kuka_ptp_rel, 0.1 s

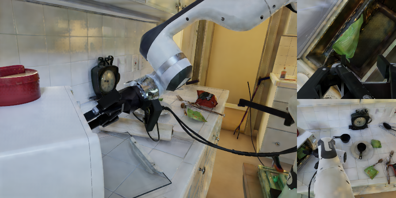R joints 30 7 -21 -128 107 131 -77, 625 236 130, 51 80 -33, -34 53 77, 55. Camera 323 639 360, 30 -90 -31, -94 -34 6

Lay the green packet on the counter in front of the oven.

PTP_REL {A1 -0.01, A2 0.14, A3 0.11, A4 0.12, A5 -0.54, A6 0.40, A7 4.53}
GRIP(54.3)
